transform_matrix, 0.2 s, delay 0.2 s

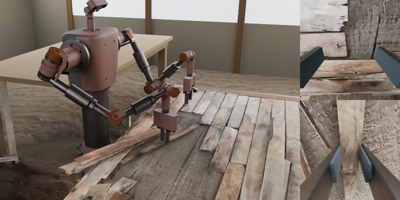R 438 -56 18, -1 -1 -100, 93 -37 0, 24. L 447 403 89, -2 -2 -100, -2 -100 2, 78. Camera 943 -1679 864, -32 88 -34, 94 34 0
right matrix: 0.374 0.927 -0.006 0.438 0.927 -0.374 -0.013 -0.056 -0.014 -0.001 -1.000 0.018; gripper: 0.024
left matrix: 1.000 -0.019 -0.019 0.447 -0.019 -1.000 -0.020 0.403 -0.018 0.020 -1.000 0.089; gripper: 0.078

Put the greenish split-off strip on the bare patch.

right matrix: 0.328 0.944 0.039 0.477 0.945 -0.327 -0.022 -0.116 -0.008 0.044 -0.999 0.075; gripper: 0.000
